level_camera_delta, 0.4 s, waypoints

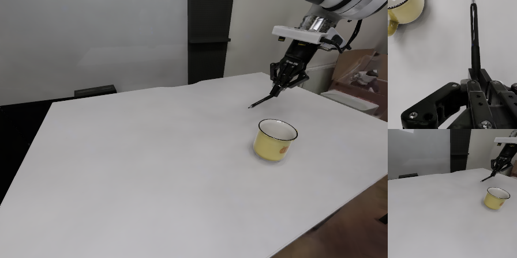R 287 222 516, -33 94 -13, -50 -5 87, 11. Camera 333, 1 60 80, 100 -2 0

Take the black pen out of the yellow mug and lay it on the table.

R495556511486515513489
